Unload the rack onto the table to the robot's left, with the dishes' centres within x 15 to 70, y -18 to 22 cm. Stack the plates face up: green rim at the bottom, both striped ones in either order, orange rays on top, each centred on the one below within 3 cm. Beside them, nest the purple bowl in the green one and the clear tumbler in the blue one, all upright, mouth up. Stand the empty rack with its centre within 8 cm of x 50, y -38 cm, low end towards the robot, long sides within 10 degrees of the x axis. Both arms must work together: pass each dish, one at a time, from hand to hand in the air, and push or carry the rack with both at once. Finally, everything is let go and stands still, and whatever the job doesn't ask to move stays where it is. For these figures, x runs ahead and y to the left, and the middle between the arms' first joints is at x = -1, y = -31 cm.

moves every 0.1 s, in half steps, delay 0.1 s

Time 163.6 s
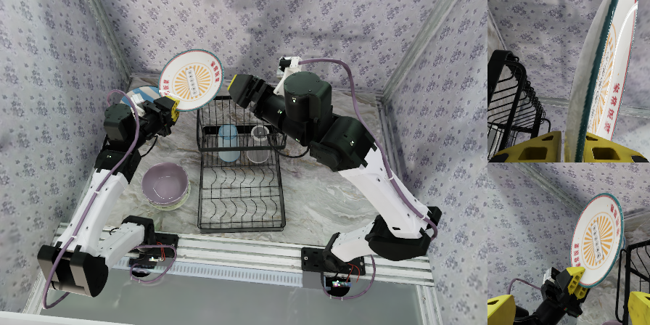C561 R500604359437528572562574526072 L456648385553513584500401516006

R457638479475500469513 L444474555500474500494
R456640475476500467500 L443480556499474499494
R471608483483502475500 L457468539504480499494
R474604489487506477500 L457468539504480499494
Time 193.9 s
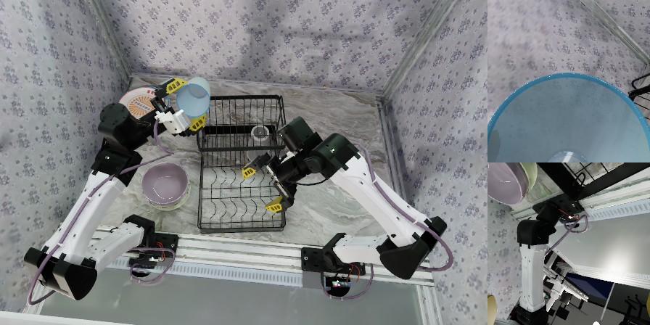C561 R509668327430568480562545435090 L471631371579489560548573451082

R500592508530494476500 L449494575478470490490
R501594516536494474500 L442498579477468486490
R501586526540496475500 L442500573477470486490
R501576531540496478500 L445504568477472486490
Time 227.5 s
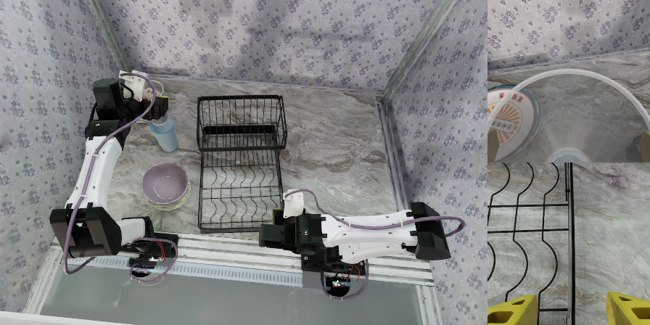C561 R532703326498575566600500503040 L430663402524540588596500473084

L500530503
L500530503
L501530501
L501526501
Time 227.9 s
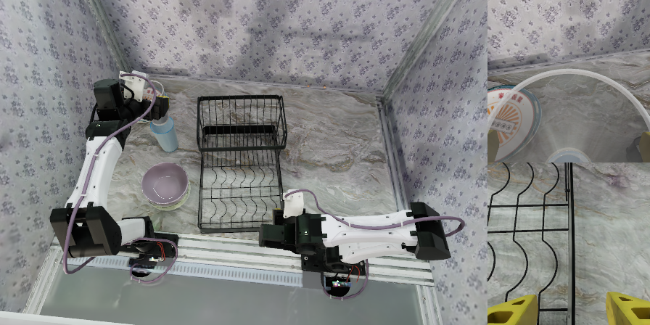C561 R532703326498575566600500503040 L430665402524540588596500474084

L501516501
L499504501
hold
hold
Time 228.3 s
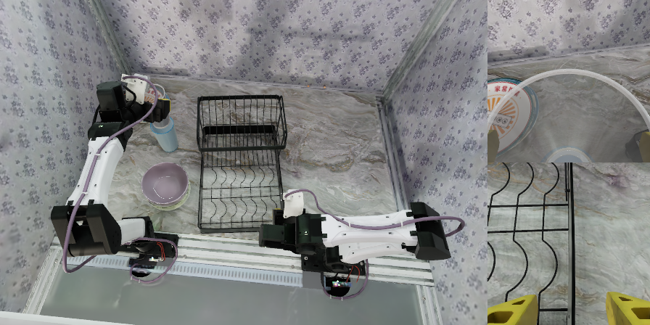C561 R532703326498575566600500503040 L431667402524541588597499474084

L500514500
L500528500
L499550499
L500558500
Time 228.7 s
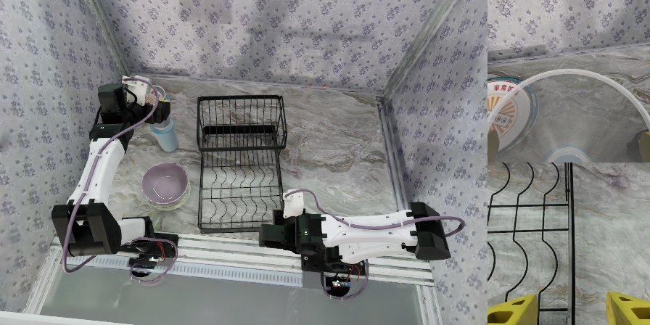C561 R532703326498575566600500503040 L431672402524542587597498474084

L500564500
L500566503
L500540506507500502490
L500538508507500502490
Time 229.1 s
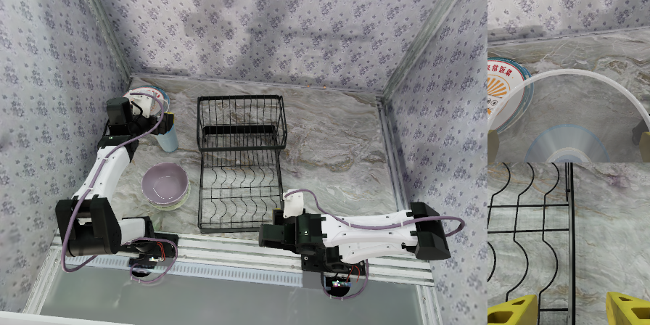C561 R532703326498575566600500503040 L431685400524545586597498474084

L501542510508502500490
L502548506506502500490
L501544504
L502514506506502500490
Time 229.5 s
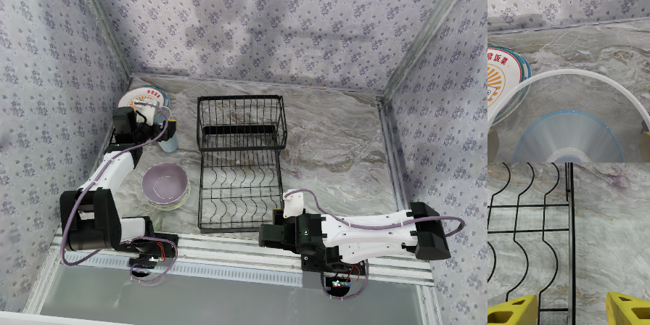C561 R532703326498575566600500503040 L430694401524544587597498474084

L501498504507502502490
L501492504506502500490
L503494503
L503498500503502500514
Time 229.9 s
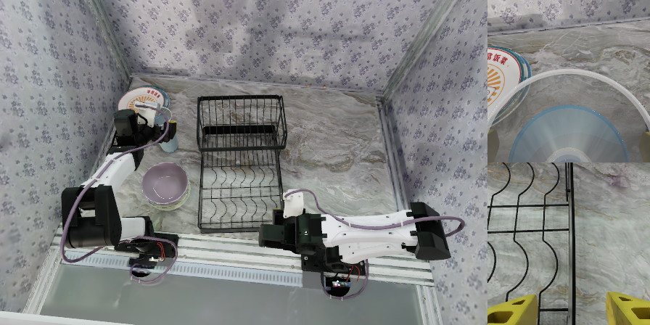C561 R532703326498575566600500503040 L430694402524542588597499474084

L503498500503502500510
L503500500500502500508
L502506496
L503512495
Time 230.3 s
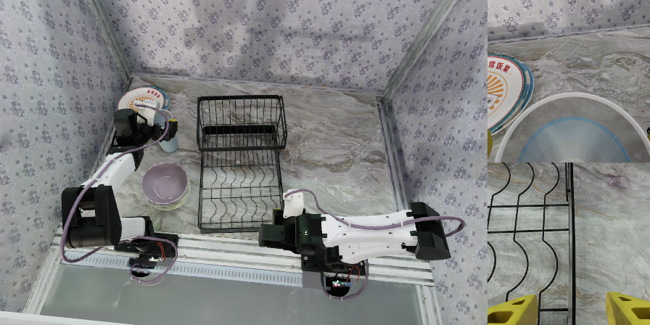C561 R532703326498575566600500503040 L430692402524539589597500474092

L503512495
L503510495
L503510495
L495498473
L487486450
L482468428
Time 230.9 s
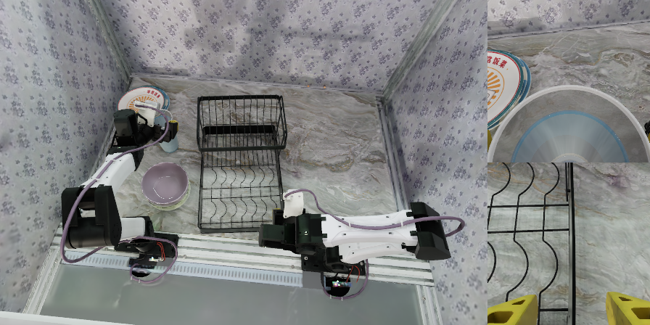C561 R532703326498575566600500503040 L431693400525542587596498473092

L475458418
L482476438
L511496437493508507460
L535510431489516512460
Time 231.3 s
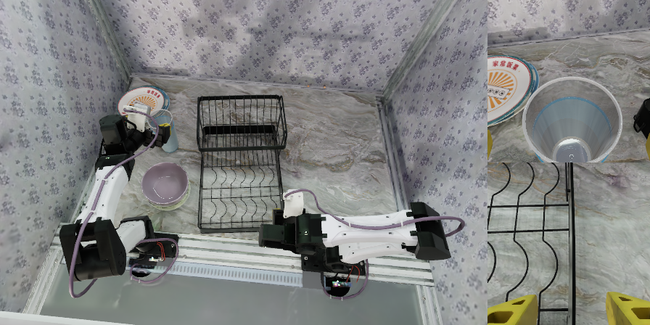C561 R532703326498575566600500503040 L428685390524538589596500474074

L544504426491518514466
L554504425493522517486
L558514430491524516493
L559522431488524516500
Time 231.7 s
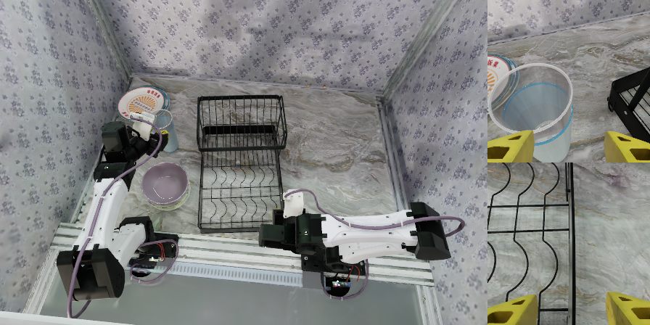C561 R532703326498575566600500503040 L437683380534541585592505461040

L534524451489514515500
L531524451491512514500
L534526448491516514500
L549526438491522514500
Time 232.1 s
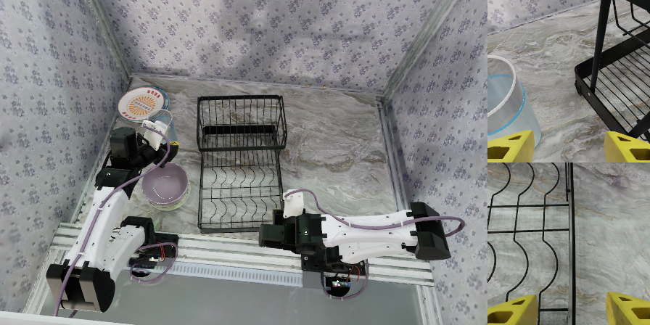C561 R532703326498575566600500503040 L447685371543546578586507449040

L549530435489524515500
L546536432488524516500
L539538439489522515500
L535538437489522515500
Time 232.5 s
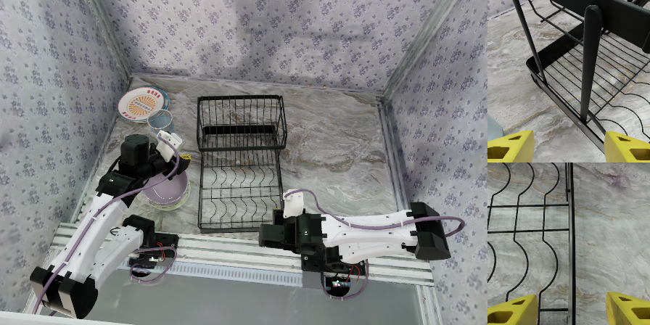C561 R532703326498575566600500503040 L458688360554551566574508433040

L533538438489522515500
L530536441491522514500
L528538441492522512500
L528538438491522511500
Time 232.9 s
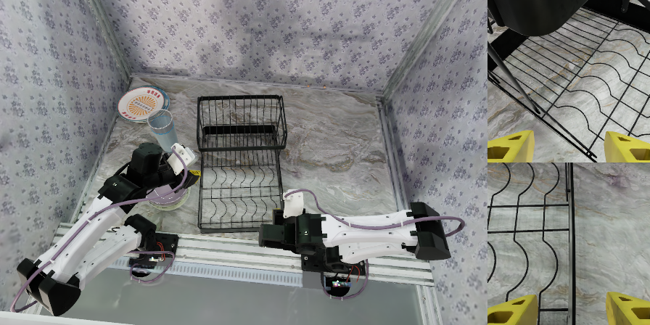C561 R532703326498575566600500503039 L466692349562557553560508421040

L525534443491520511500
L523532442491520511500
L523534439492520509500
L520536442492520509500
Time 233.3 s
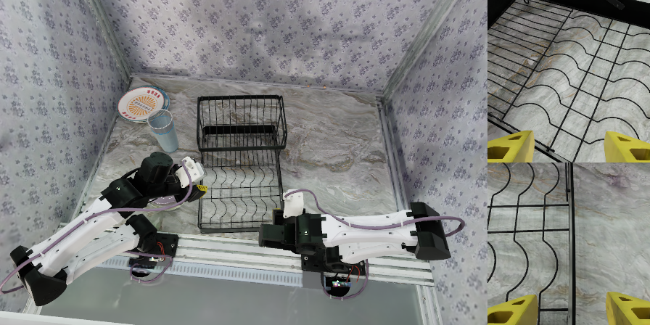C561 R532703326498575566600500503039 L472696337569561539544507411040

L516538440492520509500
L513536440492520509500
L515534441494518508500
L510532443493518507500
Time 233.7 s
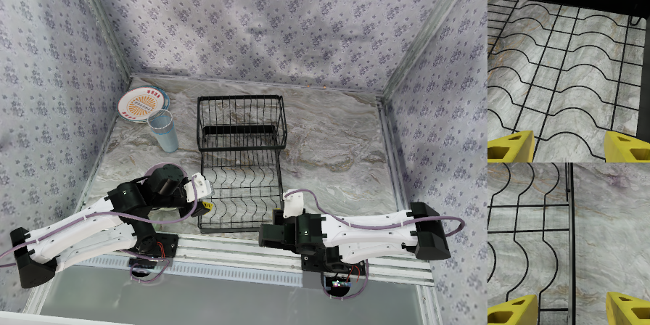C561 R532703326498575566600500503039 L477701325572565523526504404040

L509530450494514505500
L507528456496512504500
L506522465497510503500
L504512483
